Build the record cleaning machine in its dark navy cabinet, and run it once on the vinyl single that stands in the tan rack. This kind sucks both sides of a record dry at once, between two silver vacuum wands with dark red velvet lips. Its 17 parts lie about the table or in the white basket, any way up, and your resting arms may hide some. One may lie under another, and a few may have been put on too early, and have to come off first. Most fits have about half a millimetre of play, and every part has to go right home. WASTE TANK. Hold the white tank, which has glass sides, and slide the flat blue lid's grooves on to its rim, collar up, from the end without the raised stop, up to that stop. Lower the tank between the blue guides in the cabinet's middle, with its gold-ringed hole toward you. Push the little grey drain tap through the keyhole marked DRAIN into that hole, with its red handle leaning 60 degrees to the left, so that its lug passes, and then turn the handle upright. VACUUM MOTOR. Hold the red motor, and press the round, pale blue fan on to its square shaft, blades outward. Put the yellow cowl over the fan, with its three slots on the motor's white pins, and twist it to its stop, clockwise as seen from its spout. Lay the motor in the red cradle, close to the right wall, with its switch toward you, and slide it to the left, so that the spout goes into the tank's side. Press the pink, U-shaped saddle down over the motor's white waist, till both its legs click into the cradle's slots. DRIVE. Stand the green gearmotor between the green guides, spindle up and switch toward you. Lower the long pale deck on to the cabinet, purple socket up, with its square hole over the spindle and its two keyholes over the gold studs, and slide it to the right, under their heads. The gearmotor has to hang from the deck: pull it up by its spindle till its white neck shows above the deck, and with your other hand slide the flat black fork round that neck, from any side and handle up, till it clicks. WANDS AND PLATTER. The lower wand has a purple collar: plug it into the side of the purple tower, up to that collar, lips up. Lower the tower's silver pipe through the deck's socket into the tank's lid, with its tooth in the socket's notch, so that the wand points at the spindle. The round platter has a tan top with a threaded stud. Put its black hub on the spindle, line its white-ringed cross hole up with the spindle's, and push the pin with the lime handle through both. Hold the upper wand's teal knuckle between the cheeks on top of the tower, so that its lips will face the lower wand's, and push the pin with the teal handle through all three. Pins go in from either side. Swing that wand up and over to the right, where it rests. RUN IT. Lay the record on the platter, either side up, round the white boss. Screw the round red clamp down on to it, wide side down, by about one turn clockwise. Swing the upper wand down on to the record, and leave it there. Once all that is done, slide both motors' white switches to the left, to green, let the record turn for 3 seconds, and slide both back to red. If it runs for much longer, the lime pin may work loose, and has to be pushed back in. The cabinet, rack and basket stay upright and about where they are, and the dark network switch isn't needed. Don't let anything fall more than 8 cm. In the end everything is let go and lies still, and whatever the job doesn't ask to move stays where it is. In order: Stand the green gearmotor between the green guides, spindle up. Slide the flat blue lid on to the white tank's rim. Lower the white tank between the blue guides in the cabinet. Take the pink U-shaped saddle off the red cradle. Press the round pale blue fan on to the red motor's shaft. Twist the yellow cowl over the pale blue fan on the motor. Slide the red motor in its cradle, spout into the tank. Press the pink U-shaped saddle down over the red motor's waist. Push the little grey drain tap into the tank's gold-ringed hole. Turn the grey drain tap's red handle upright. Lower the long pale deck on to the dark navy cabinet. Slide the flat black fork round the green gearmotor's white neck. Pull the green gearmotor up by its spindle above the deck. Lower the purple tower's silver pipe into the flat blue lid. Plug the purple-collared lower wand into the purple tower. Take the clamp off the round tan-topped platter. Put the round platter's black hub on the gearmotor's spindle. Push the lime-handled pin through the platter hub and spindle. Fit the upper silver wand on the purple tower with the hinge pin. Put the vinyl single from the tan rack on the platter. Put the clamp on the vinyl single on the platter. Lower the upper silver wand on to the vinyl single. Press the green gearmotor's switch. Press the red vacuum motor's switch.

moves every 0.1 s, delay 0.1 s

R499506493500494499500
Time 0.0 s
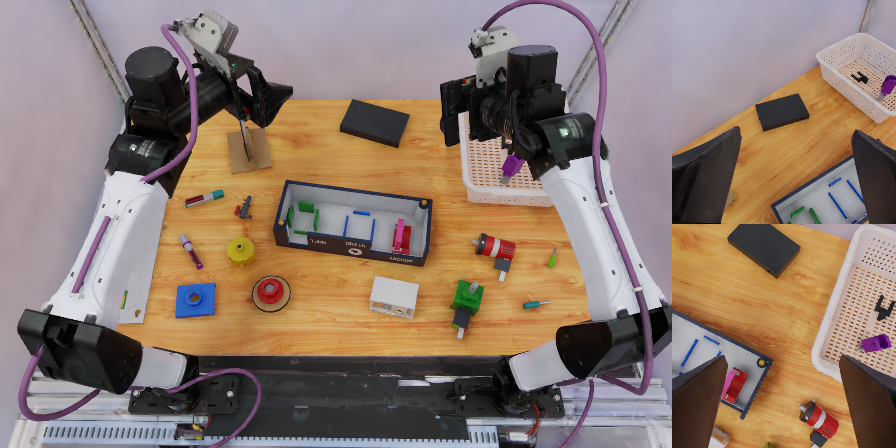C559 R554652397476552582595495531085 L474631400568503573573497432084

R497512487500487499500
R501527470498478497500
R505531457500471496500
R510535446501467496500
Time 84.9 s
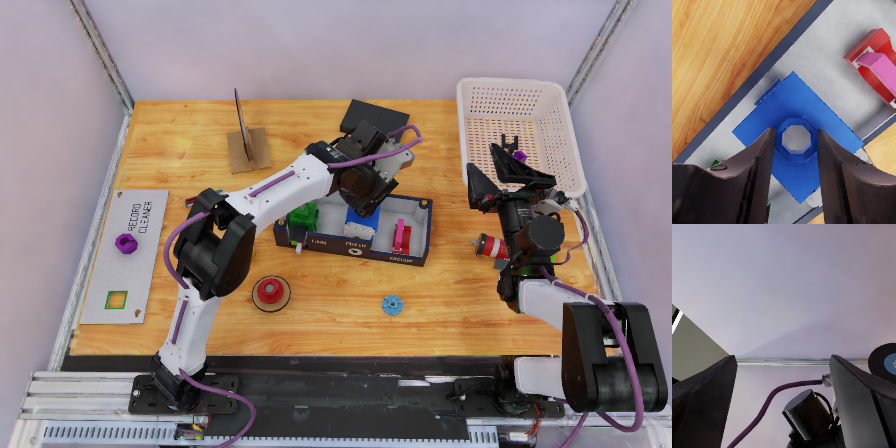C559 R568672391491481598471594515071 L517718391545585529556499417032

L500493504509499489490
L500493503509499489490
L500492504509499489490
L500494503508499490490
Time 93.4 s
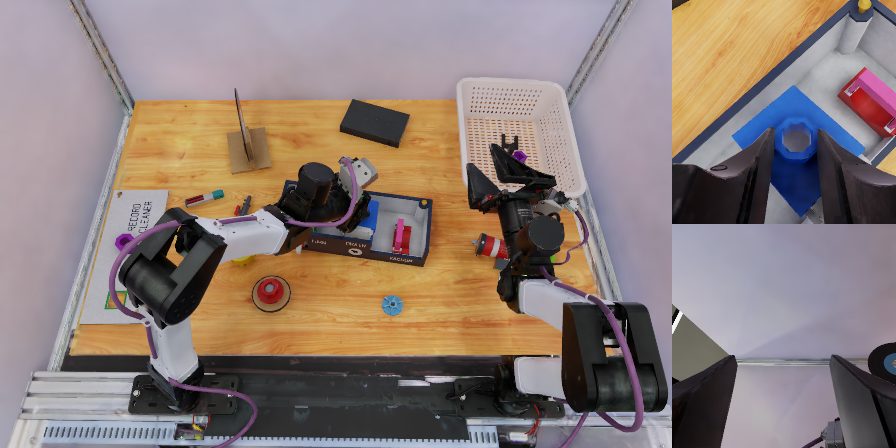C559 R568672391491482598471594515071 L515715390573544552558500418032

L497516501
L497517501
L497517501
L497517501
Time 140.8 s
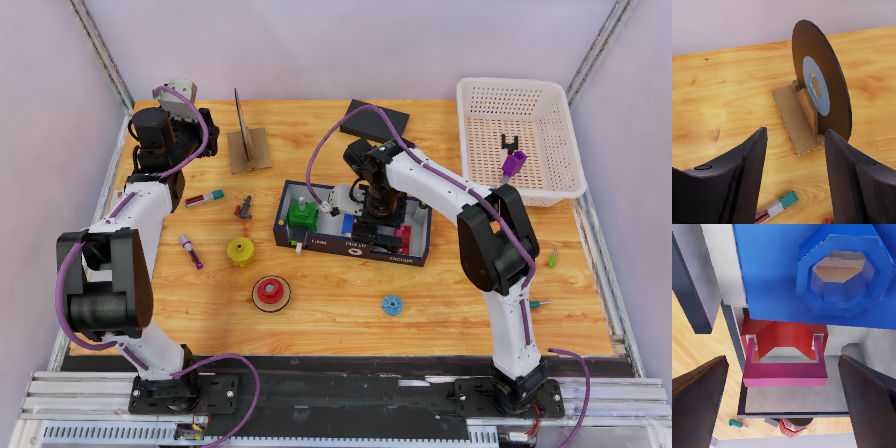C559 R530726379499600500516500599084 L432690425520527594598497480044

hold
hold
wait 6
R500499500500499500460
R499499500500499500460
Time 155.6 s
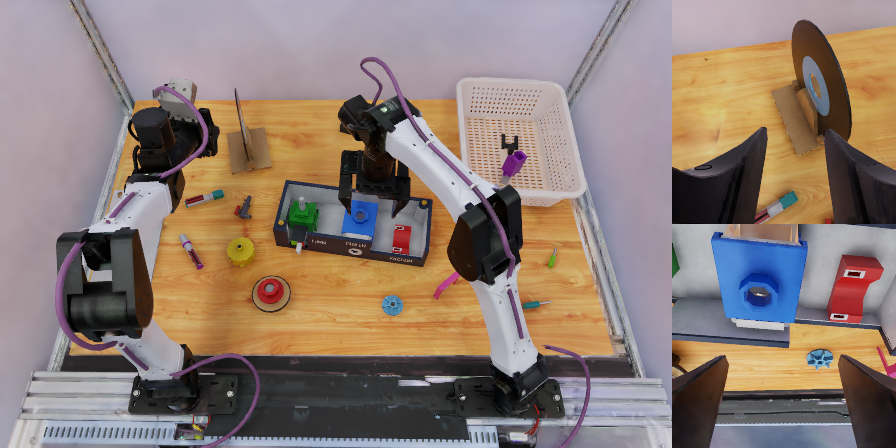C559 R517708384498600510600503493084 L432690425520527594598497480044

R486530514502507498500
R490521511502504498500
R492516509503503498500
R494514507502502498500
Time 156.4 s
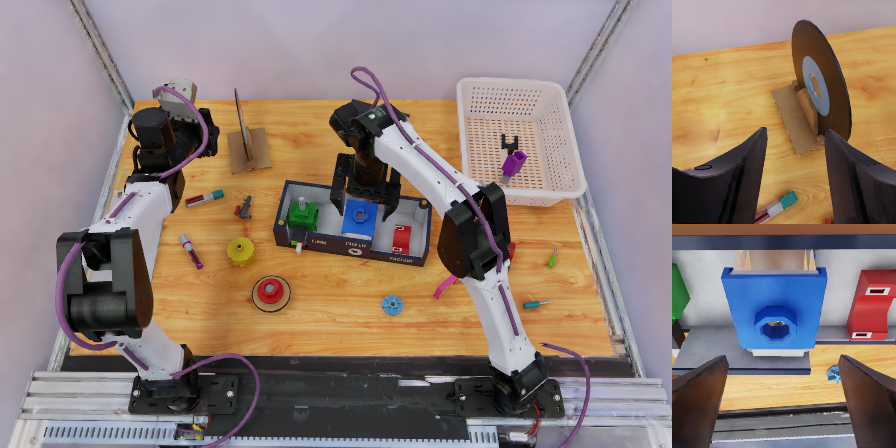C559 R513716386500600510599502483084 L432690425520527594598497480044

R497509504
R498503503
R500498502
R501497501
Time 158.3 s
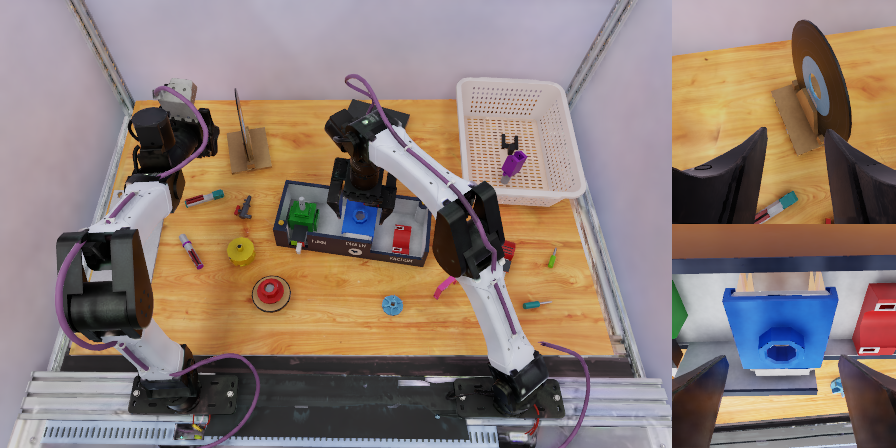C559 R512721388502599510599500483084 L432690425520527594598497480044

R499515505
R500515504
R499509506
R499507507503500501500
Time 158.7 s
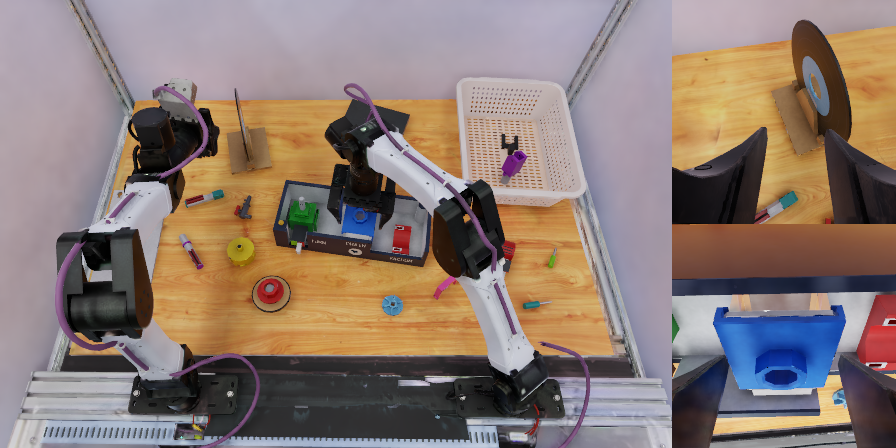C559 R512726387502600510599500483084 L432690425520527594598497480044

R500503506
R501504506
R501507504
R502508503
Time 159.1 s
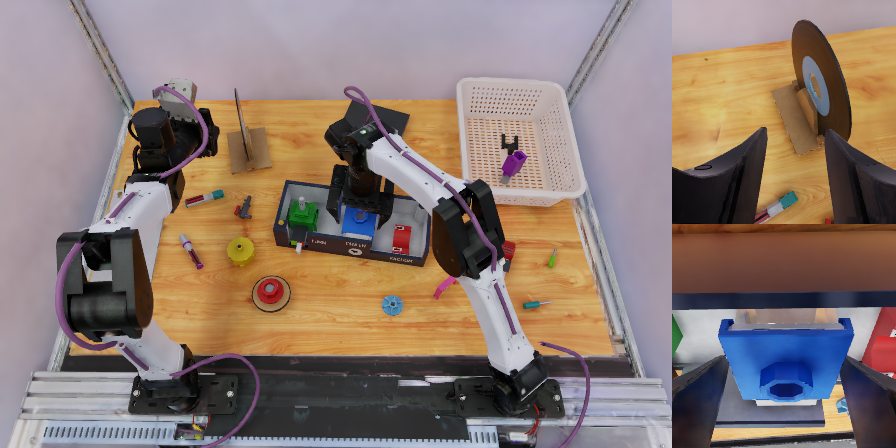C559 R511728388501599511599501483084 L432690425520527594598497480044

R502507502
R503507502500499500500
R503505502
R502503502
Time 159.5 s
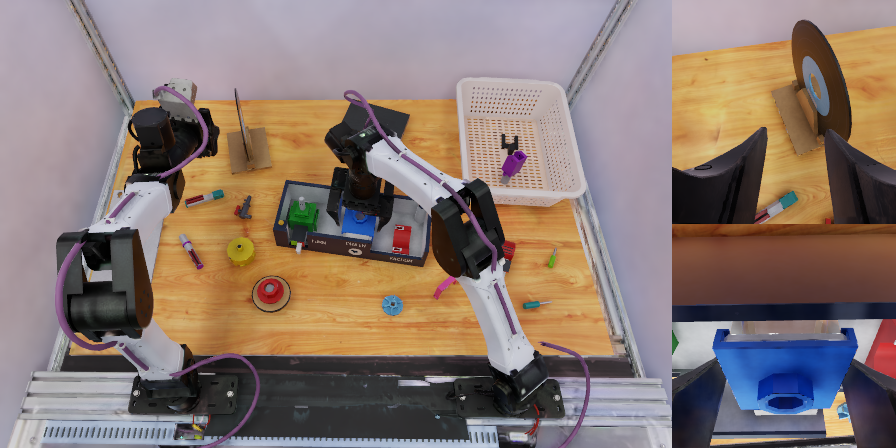C559 R511730388501599511599501483084 L432690425520527594598497480044

R502503502
R502503502
R502503502
R503503502
R503503501
R503503501
R502502500
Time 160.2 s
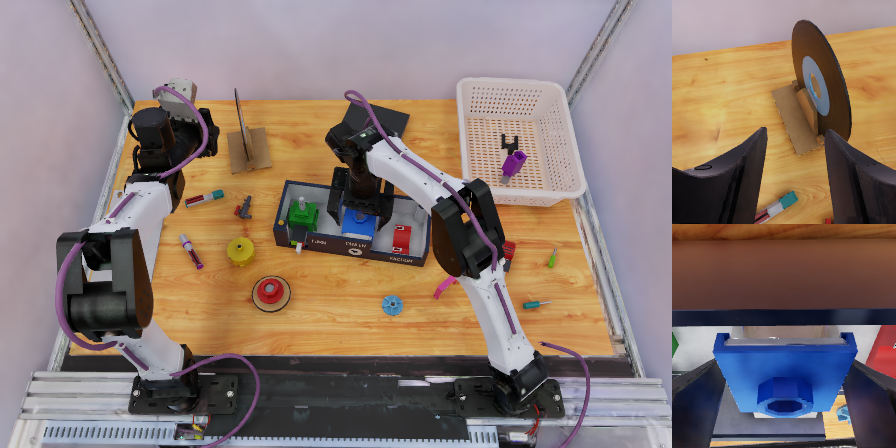C559 R512730389501599511599501484084 L432690425520527594598497480044

hold
hold
hold
hold
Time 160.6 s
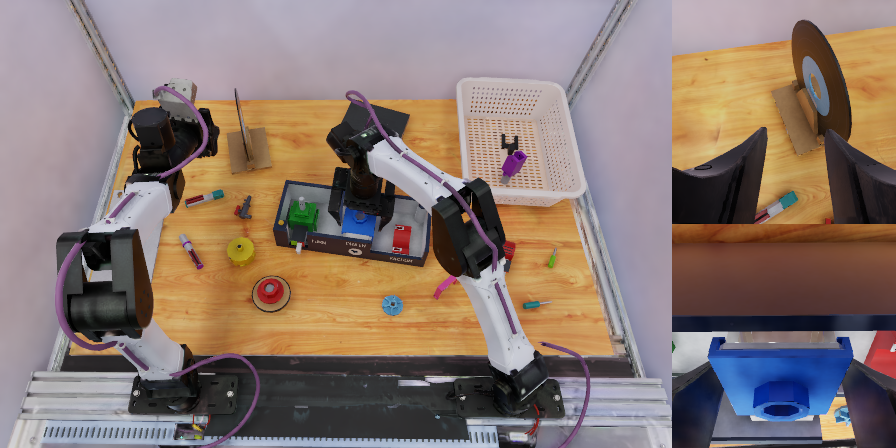C559 R512730389501599511599501484084 L432690425520527594598497480044

R499500499500501500460
R499500499500501500460
R499500499500501500460
R499500499500501500460
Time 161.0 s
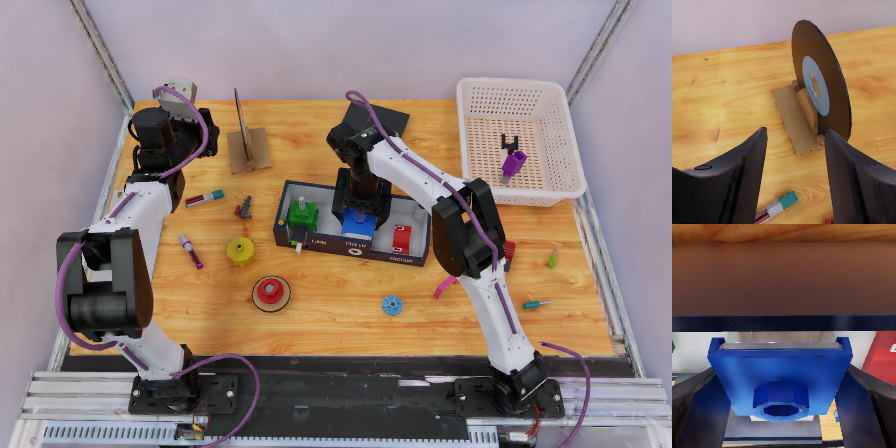C559 R512730389501599511599501484069 L432690425520527594598497480044

R499500499500501500460
R499500500500500500460
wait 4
R502498495496500499490
R504496492492500499490
R504495491492500499490
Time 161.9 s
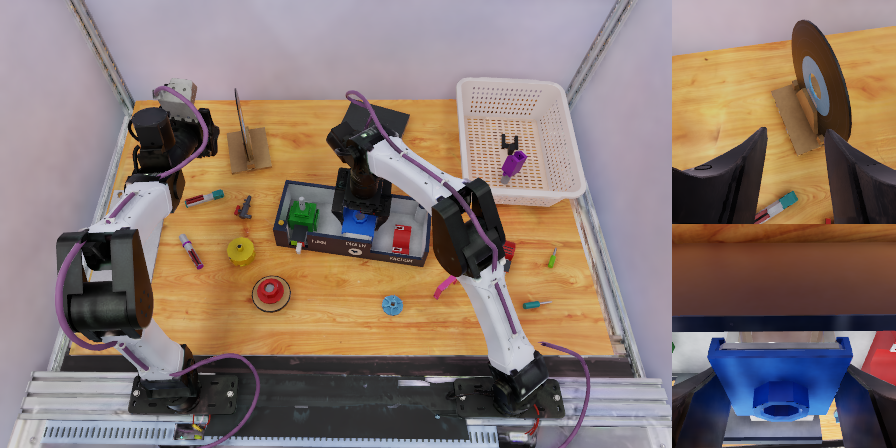C559 R512730389501599511599501484069 L432690425520527594598497480044

R502495492490500500490
R502495494488500501490
R500495498491500502490
R499497500493500502490
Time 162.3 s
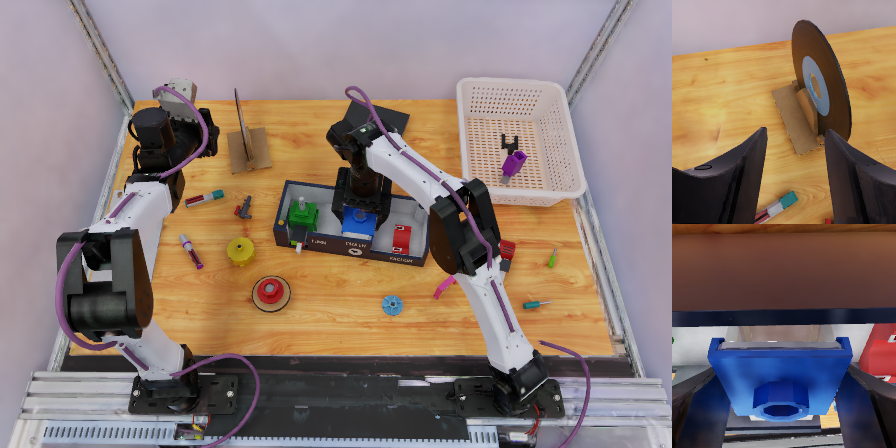C559 R512729389501600505599500483069 L432690425520527594598497480044

R501499497495499501490
R499499498497499501490
R499501499498499501490
R499502499
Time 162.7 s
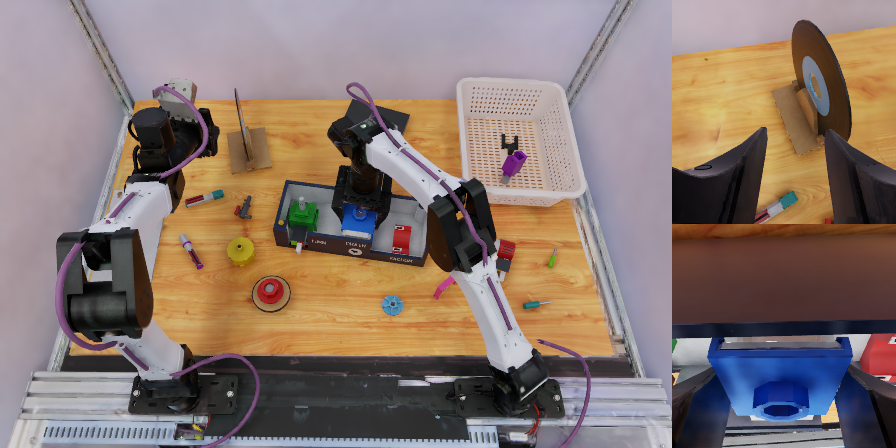C559 R512729389501600503598500482069 L432690425520527594598497480044

R500503498497499501490
R500503498497499501490
R500503498497499501490
R500503498497499501490
R500503498
R500503498
hold
R500498500
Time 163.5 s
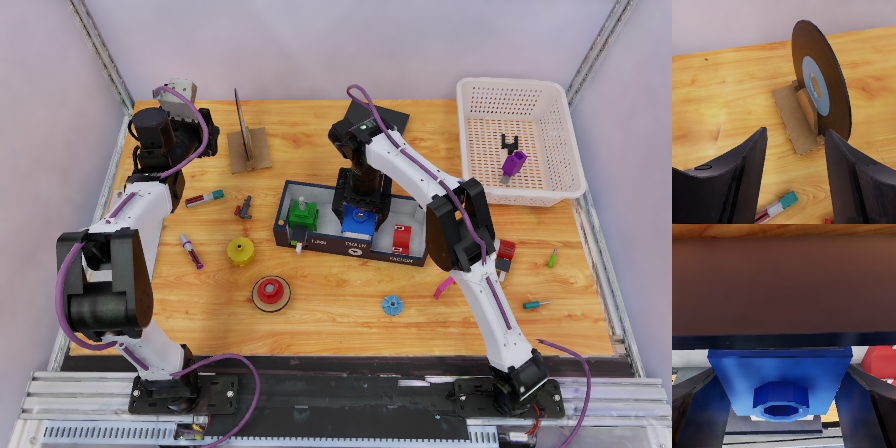C559 R512731388500600500599500483069 L432690425520527594598497480044

R500497500
R500497500
R500498500
hold
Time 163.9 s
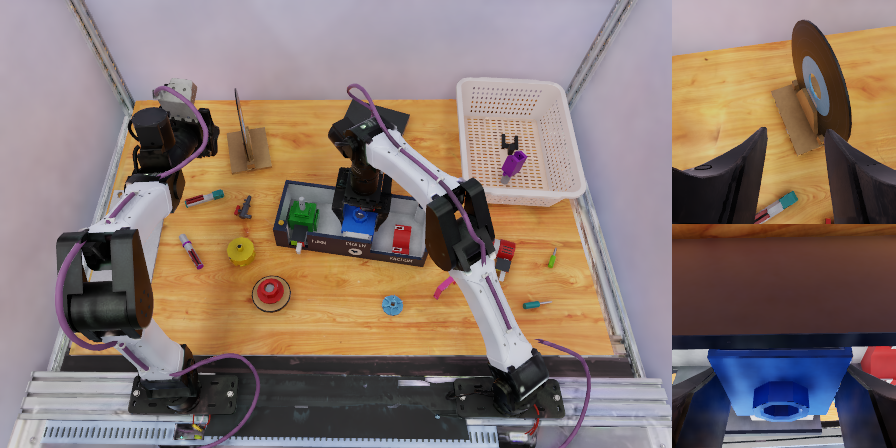C559 R512731388500600500599500483069 L432690425520527594598497480044

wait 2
R500501501
R499502501
R500504500
R500506499
R501506499
R501506499
R500506499
R500505499
R500505500
R500504500
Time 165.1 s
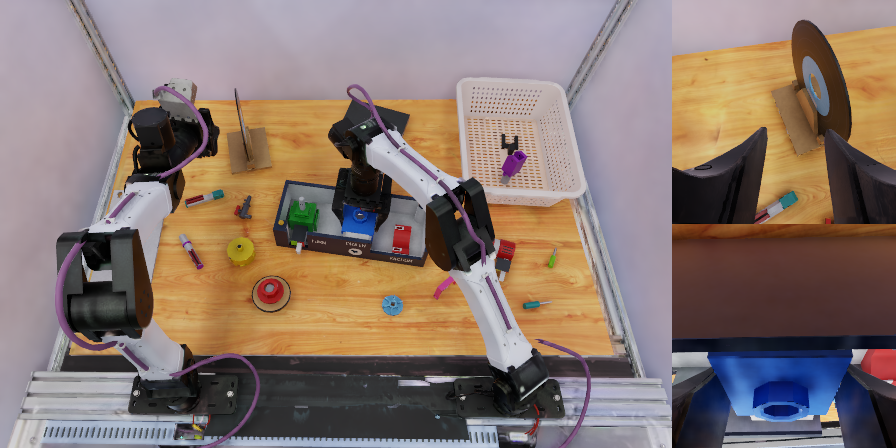C559 R512731388500600500599500483069 L432690425520527594598497480044

hold
hold
hold
R500500500500500500516
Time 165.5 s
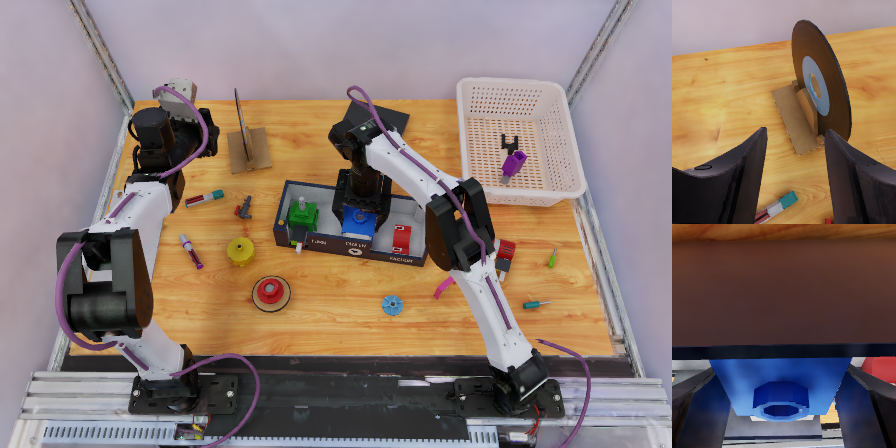C559 R512732388500600500599500483069 L432690425520527594598497480044

R500500499500500500516
R500500499500500500515
hold
R499497501
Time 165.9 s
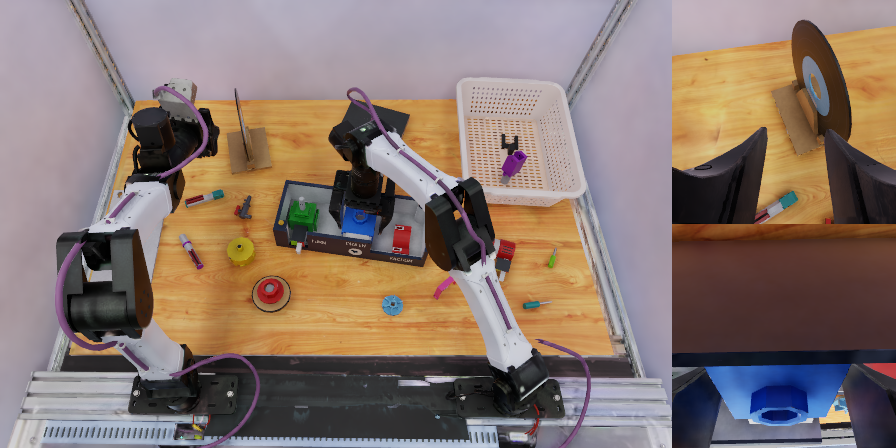C559 R512733388500600499599500483084 L432690425520527594598497480044

R499497502
R499497501
R499497501
R499497501
R499497501
R499497501
R500497501
R500497501
R500497501
R499497501
R499498501
R500498501
R500498502
R500498501
R499498501
R500498501
R500498501
R500498501
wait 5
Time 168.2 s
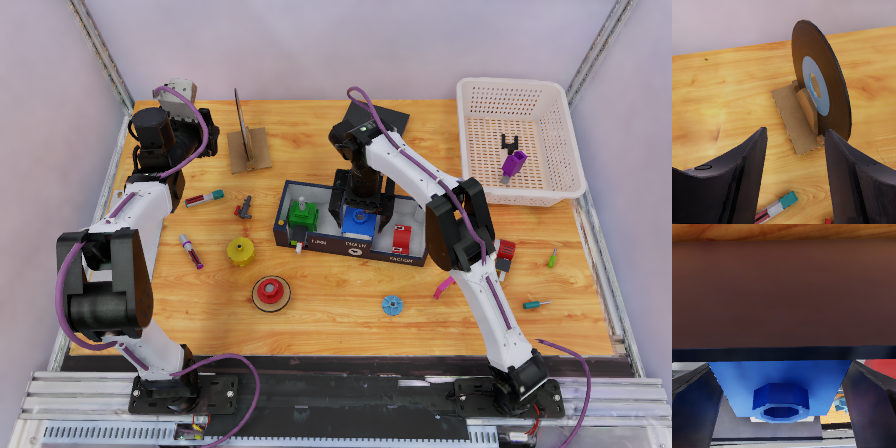C559 R512732388500600500599500483084 L432690425520527594598497480044

hold
R502497498
R503493496498500499500
R501485498500500500500 L502503497497501501509
R500477499501500500500 L503506494496502502509
R499471501505498503500 L513509484491506505524
R500466502508497506500 L522510474487510508518
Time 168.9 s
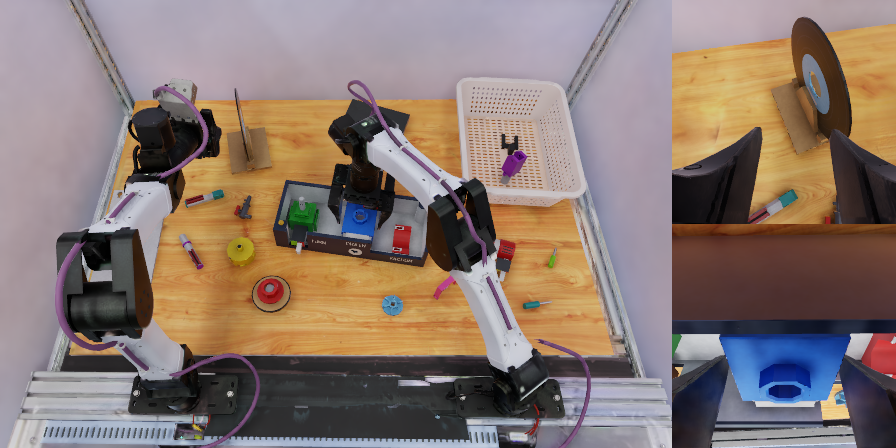C559 R512729389499600501599502483084 L432690424520528594598496480052

R508465498509492507500 L537507459483517512519
R515467493510487508500 L549502450481521515508
R526475491507480506500 L555496443480524517505
R534480491505475505500 L557494440478525519500
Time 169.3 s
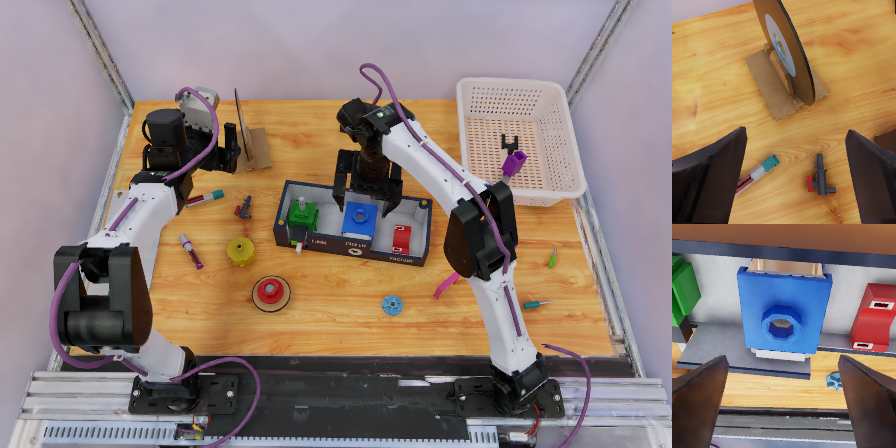C559 R514713388491599512599510491084 L442693414529544585594501467076

R541483494507468503500 L556496437477526520500
R546486494510463502500 L553499434475525522500
R555491492515456500500 L550501433476525523500
R560494492521450500500 L549500433476524523500
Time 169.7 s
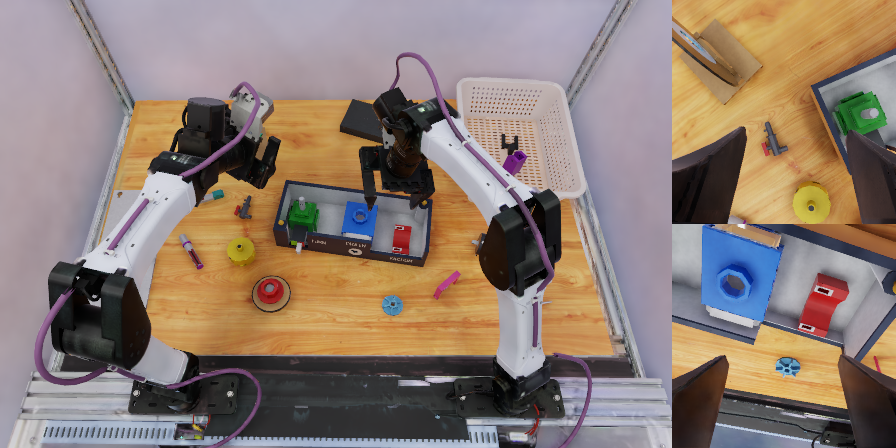C559 R528704385484597517598513516084 L464687399542561567581508442076

R566501491524447499494 L548508439478524524500
R568505491526445498494 L547517444480524525500
R565509494528446497495 L544533447483524526500
R561513496528447496500 L541542450487525526500
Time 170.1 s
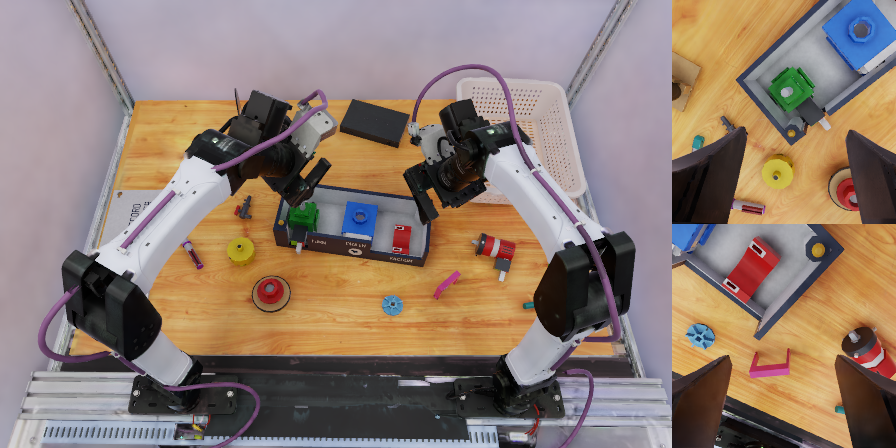C559 R552700378476593528582505557079 L485684384546577545560510421076

R556523500528451494500 L538549452489525526500
R551532504528455492500 L538550454491526526500
R544546504525462491500 L538548456492525525500
R537553503523466491500 L537546457493525525500
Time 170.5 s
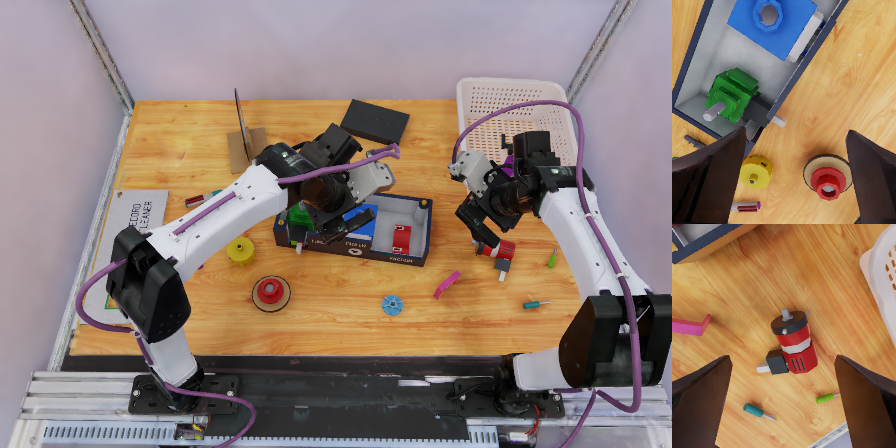C559 R574705374469587539556483581079 L501698369537590524534511407076

R528551502519473493500 L532541461494523523500
R523545501516477495500 L527538464494521521500
R513532503512484498500 L520532469495519520500
R506524502508488501500 L516529472495517519500
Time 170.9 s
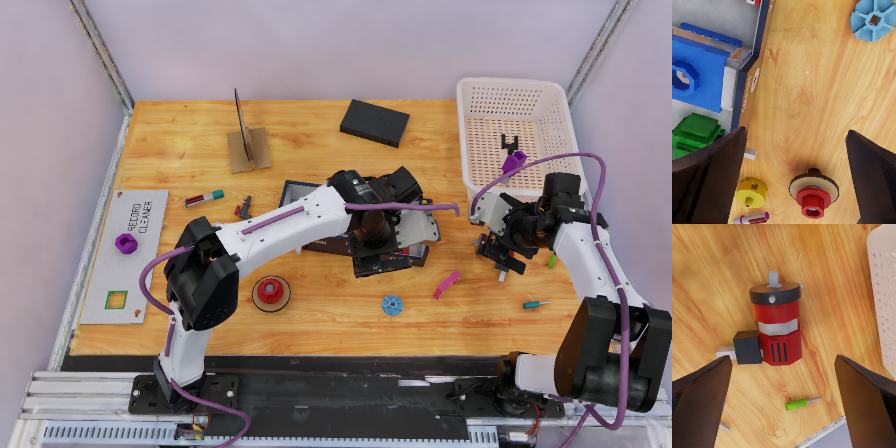C559 R586719370468584544537468587079 L516711357525596510509508401076

R498516502504492503500 L514526473495517518500
R493514500501495504500 L512526473495516518500
R492514499499496504500 L510525473495516518500
R491515498499497505500 L509524474495515518500
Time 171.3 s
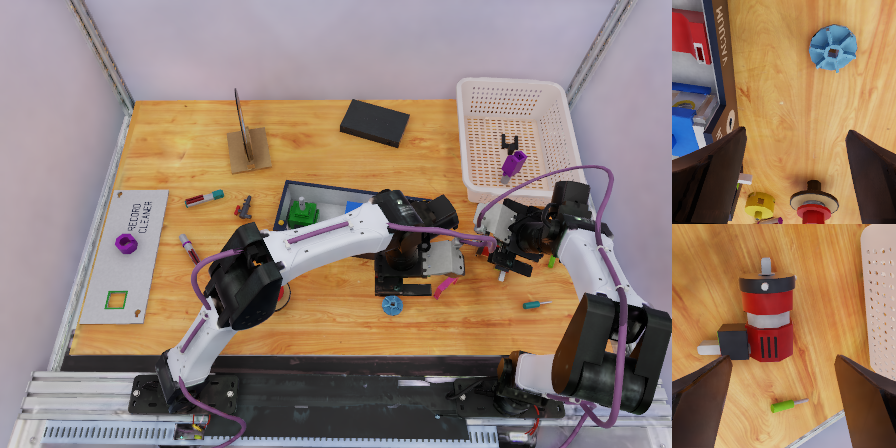C559 R588720371467582547531462587079 L524718350517598505494506400076

R491515497498497505500 L506521477496513516500
R491515497498497505500 L502518481497511515500
R493513497498498504500 L496513486498508513500
R495510498498499503500 L495509491498506510500
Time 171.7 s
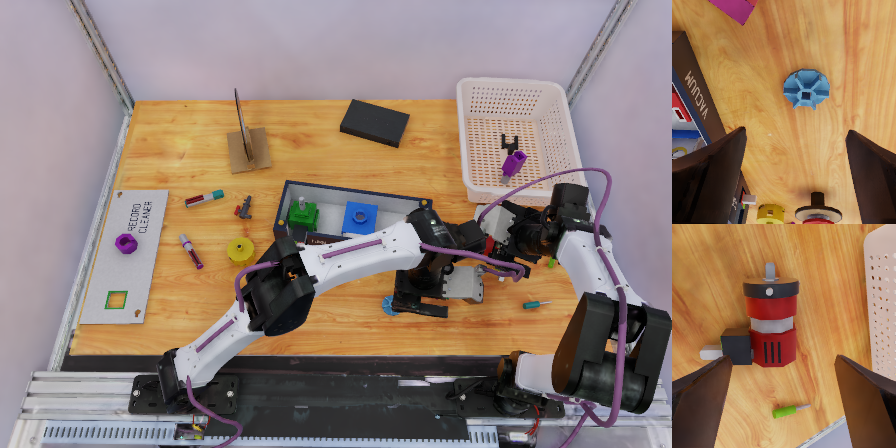C559 R587722371465581547530462588079 L533725344509600501481502402076

R497506499 L490506494499504509500
R499503500 L488504495499503508500
L487503495499503508500
L487503495499503508500
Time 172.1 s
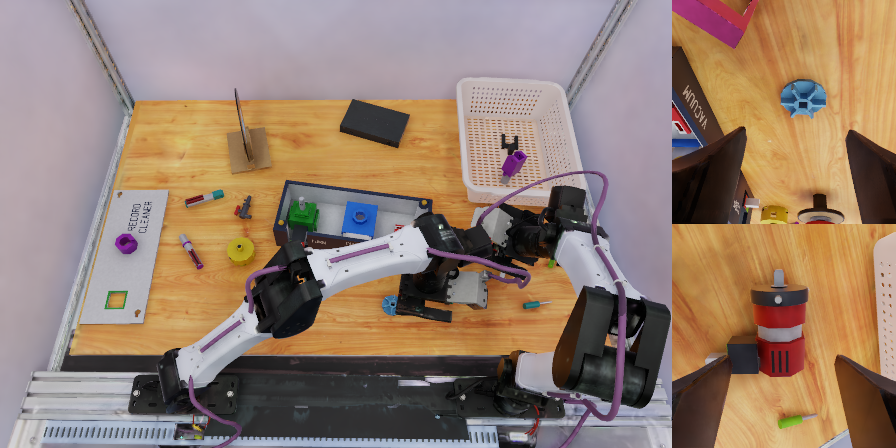C559 R586724371463581546530464588079 L535726343507600500479502402076

L487503495499503508500
L487503495499503508500
L488503496499502507500
L490503497499502506500
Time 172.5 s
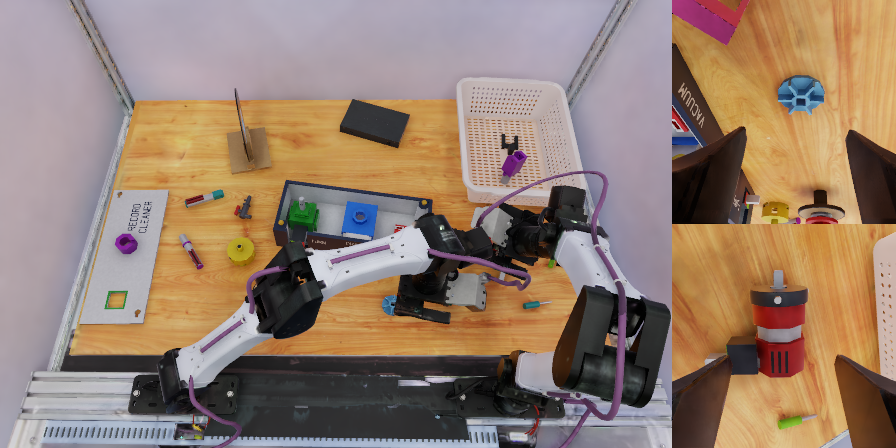C559 R586724371463581546530464588078 L533726342504600500477501403076

L493501498499501504500
L497500500
hold
hold
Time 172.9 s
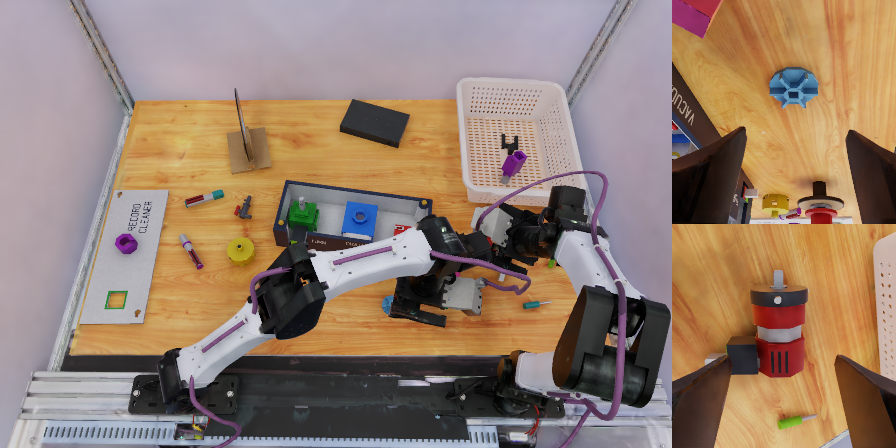C559 R586724371463581546530464588078 L531727342500600499476499403076

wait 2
R498503505501500501500 L504506502500499498500
R497507510503500502500 L506512503501499496500
R494513513503500502500 L506520504501498496500
R493514514503500503500 L503525503501498498500
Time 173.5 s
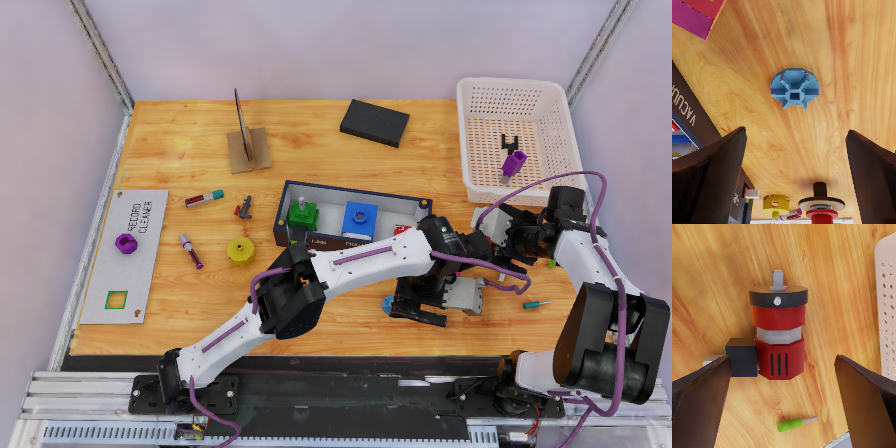C559 R586725371463581546531464588078 L532728342500600499476499403076

R492510514504500503500 L503520504501498497500
R492507513504500502500 L504516504501498497500
R492506511504500502500 L502515503501498498500
R491509509 L501513502
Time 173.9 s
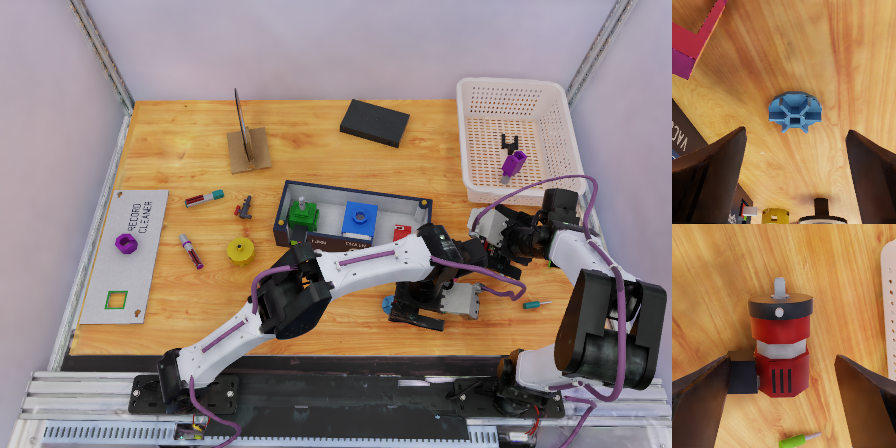C559 R585729374462580547532464588078 L532734342501600499476500403076

R491512507500499501500 L499513501
R491514504 L497513501
R491517500497498500500 L497512501500498500500
R493518498496498500500 L498509501
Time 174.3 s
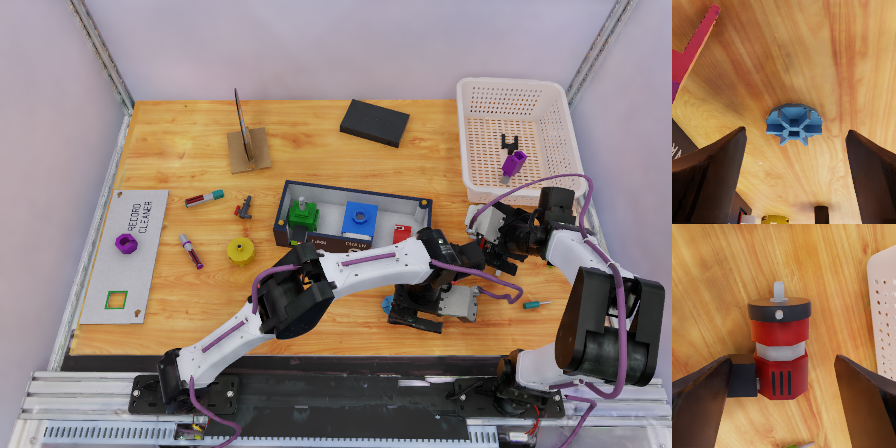C559 R584729376461578549532461586078 L531737342500600499476499403076

R495518497496499500500 L499506502
R497513497497499499500 L498506501
R500500503 L498505501
R500498504 L498504501
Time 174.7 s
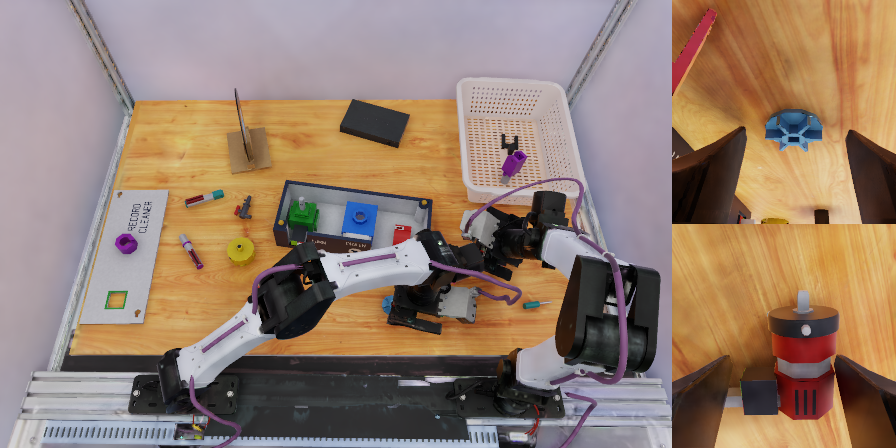C559 R582734375459579545532466589078 L531738342501600499476500403076

R500498503 L498503501
R500498503 L498503501
R501498502 L499502501
R501498501
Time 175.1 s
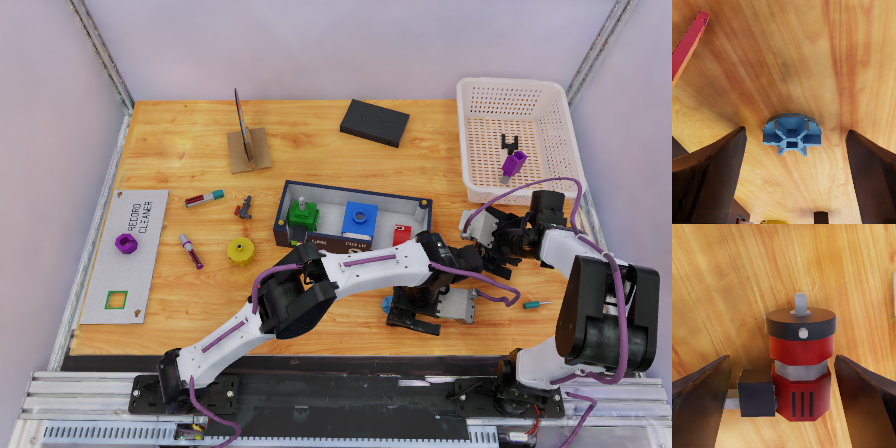C559 R582734375460580545531465589078 L531740342500600499476499403076

L501497501
L501497500
L500497500
L500497500
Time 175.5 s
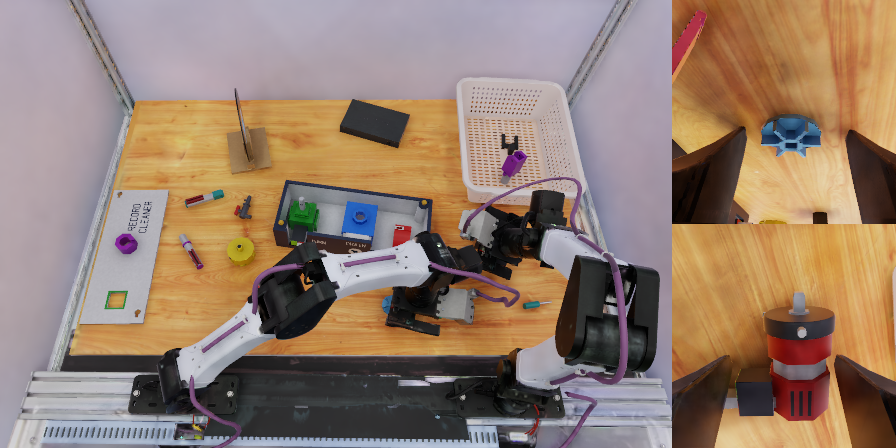C559 R582734375460580546531465588078 L531740341500600499476499403076

L500497500
L500498500
L500498500
L500498500
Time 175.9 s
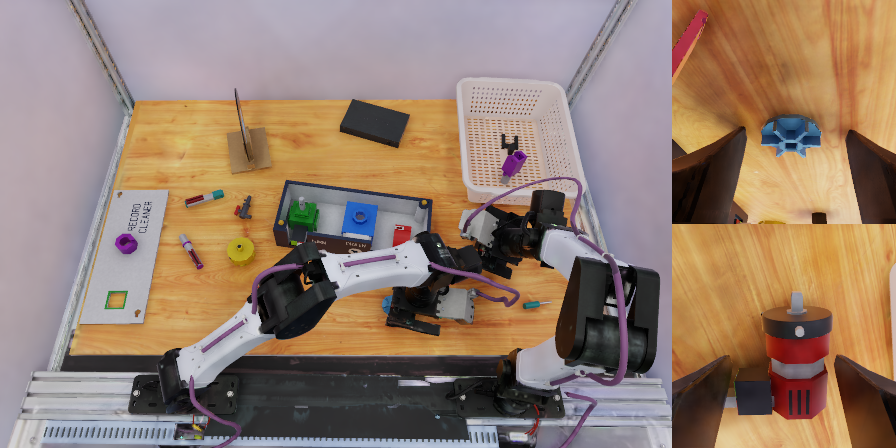C559 R582733376461579546530464588078 L531740342500600499477499403076

L500498500
L501498500
L501498500
L501498501
L501498501
L501498501
L501498501
L501498501
L501498501
R500501500500500501460 L501498501500500500460
R499501500500500501460 L501498501500500500460
R499501500500500500460 L501498500500500500460
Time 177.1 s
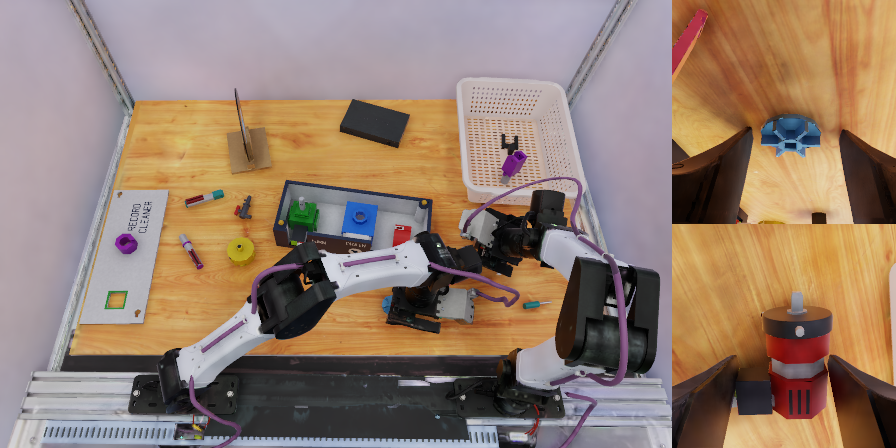C559 R582733375461579546530464588068 L531740341500600499477499403055

R499500500500500500460 L501498501500500500460
R500501500500500500460 L501498501500500500460
L501498500500500500460
hold
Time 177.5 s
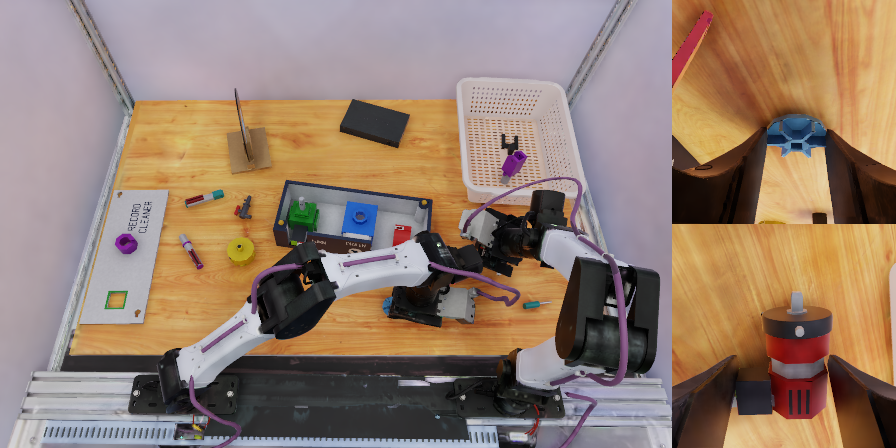C559 R582733375461579546530464588068 L531739342501600500477500403044

L498501499
L498502499
L499502500
hold
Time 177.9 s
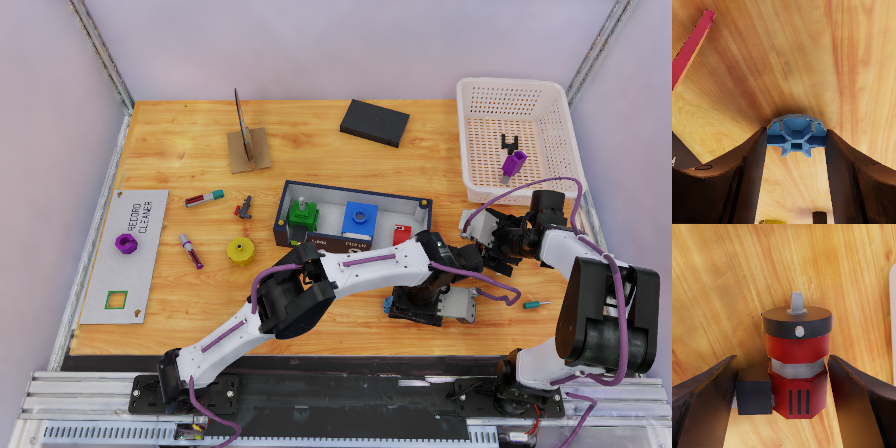C559 R582733375461579546530464588068 L531739342501600500477500403044

hold
L499502500
L499503500
L499503500
L499503500
L499503500
L499502500
L499502500
L499502500
L499502500
L499502500
L499502500
L499502500
L499502500
L499502500
L499502500
L499502499
L499502499
L499502499
L499502499
R500500500499500501514 L499502499
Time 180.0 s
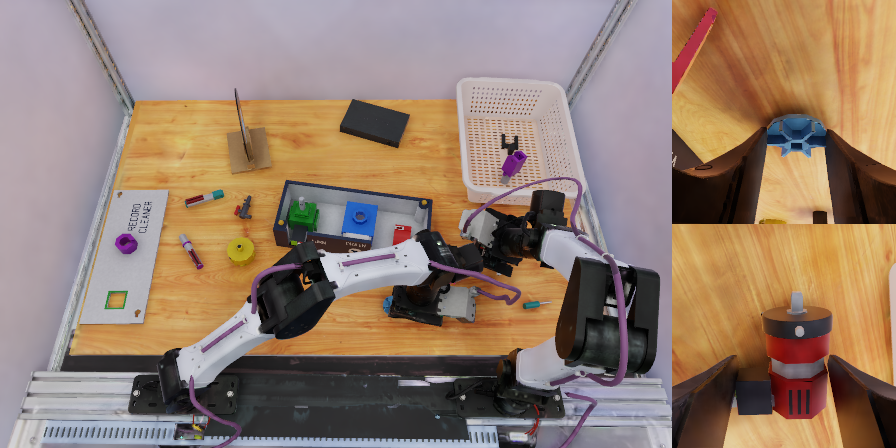C559 R582733375461579546531464588068 L531739342501600500477500403044

R500500500499500500511 L499502499
R500500500499500500511
R500500500
hold
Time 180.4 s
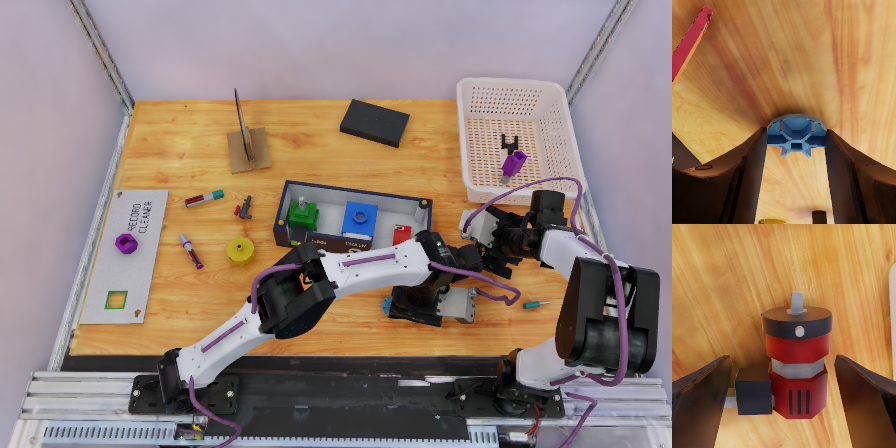C559 R582733375461579546531464588078 L531739342500600499477500403044

hold
hold
hold
hold
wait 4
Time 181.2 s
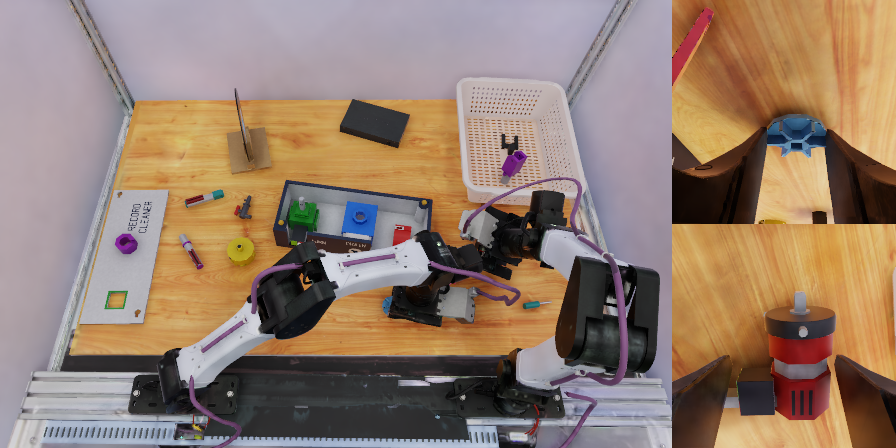C559 R582734375460580545531465588078 L531739342501600500477500403044

R500498502
R500498502
R501498502
R501499502
R501499502
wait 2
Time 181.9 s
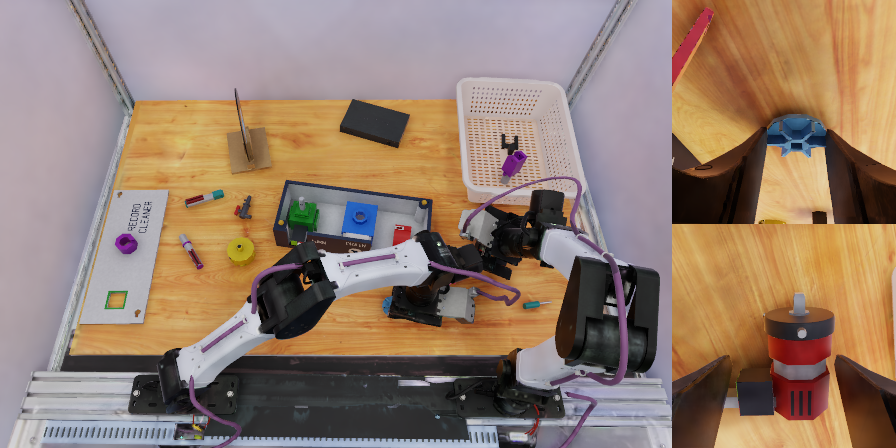C559 R582733375460580545530465589078 L531739342501600500477500403044

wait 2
R502496494499500501500 L498495499500500501490
R504492487498499501500 L496490499499500502490
R508484483 L496480500
R510476482 L496471502500499500490
R510474486502499501500 L498466507502498497490
R507477490503498501500 L496467511503497496490
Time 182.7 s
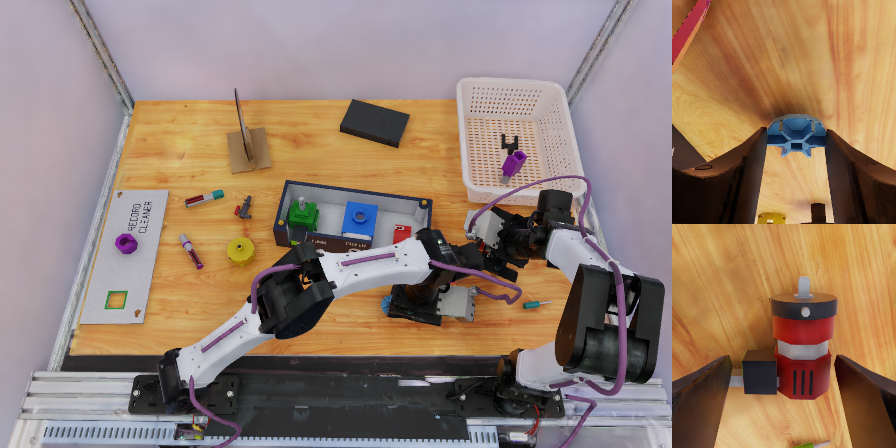C559 R585730372461581544532467589078 L530737341499600499477499403044

R503484493502498501500 L493461517504495494490
R502489495502498501500 L490455521505494492490
R500491497502498501500 L486450524506493491490
R500492499503498501500 L483450524506492491490
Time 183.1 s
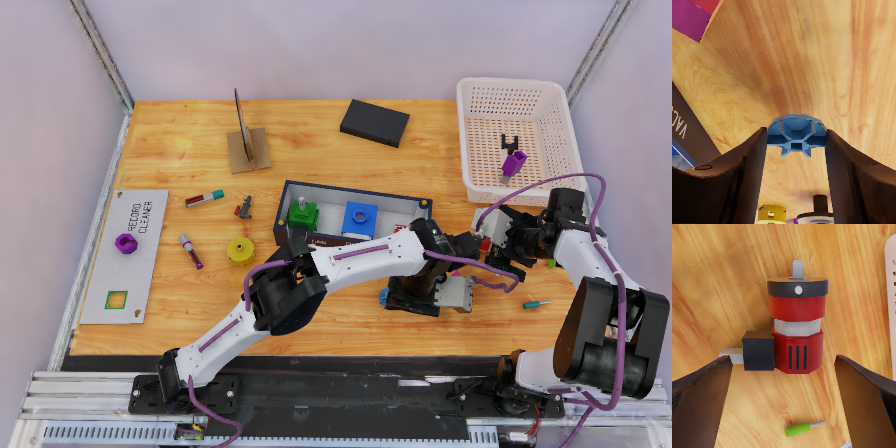C559 R586726370462581544533467589078 L528732345501600501480501402044

R500492499503498501500 L484452524506492491490
R500492500504498501500 L485454524506492491490
R500492500504498501500 L484455524506492491490
R499492501504497501500 L483454524506492491490
